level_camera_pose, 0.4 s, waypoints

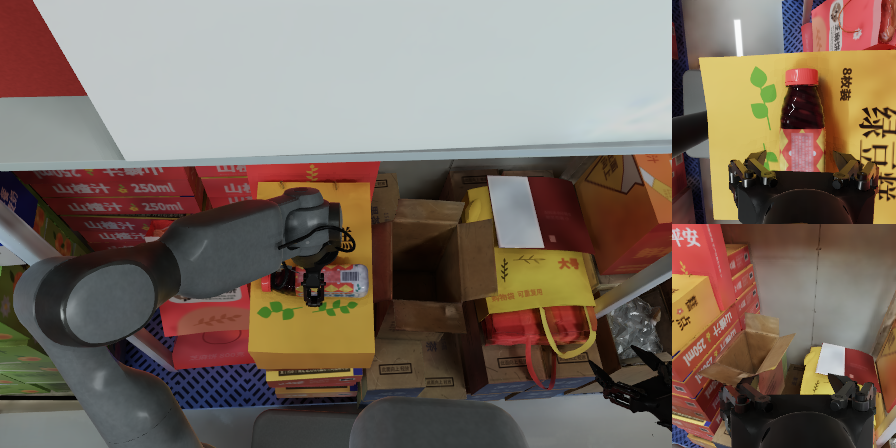R 524 1035 238, -28 57 78, 95 3 32, 89. L -17 1066 383, 3 100 -1, 0 1 100, 89. Camera 1077, 2 90 43, 100 -2 0
R631759309472557578595503532089 L496767346503600499500501600089

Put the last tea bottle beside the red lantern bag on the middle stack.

L496766346503600499500501600019
